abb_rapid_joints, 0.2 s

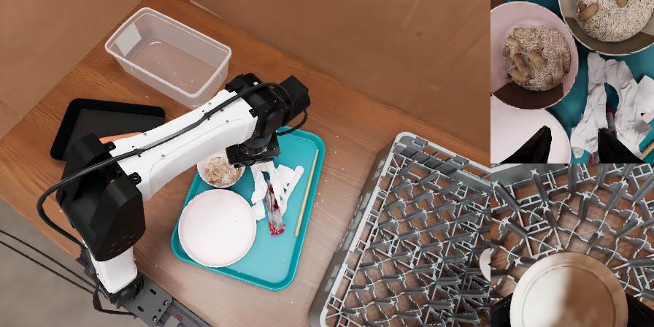R joints -15 100 80 -39 0 0, 434 -367 179, 53 -14 -84, -26 -97 0, 64. L joints -14 110 93 -72 -8 -61, 361 172 143, 5 12 -99, 72 -69 -4, 28. Camera 133 27 773, 31 21 -93, 55 -84 -1
T_ROB_R: MoveAbsJ [-14.5,100.0,79.9,-39.0,-0.1,0.1], vmax, fine, tool0;
T_ROB_R: g_MoveTo 64.0;
T_ROB_L: MoveAbsJ [-14.3,110.0,92.8,-71.6,-7.5,-61.5], vmax, fine, tool0;
T_ROB_L: g_MoveTo 28.2;

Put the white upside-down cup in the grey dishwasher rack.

T_ROB_R: MoveAbsJ [-15.2,99.4,79.7,-38.1,-0.6,-0.3], vmax, fine, tool0;
T_ROB_R: g_MoveTo 59.2;
T_ROB_L: MoveAbsJ [-19.9,115.6,100.7,-73.7,-9.7,-79.3], vmax, fine, tool0;
T_ROB_L: g_MoveTo 28.0;
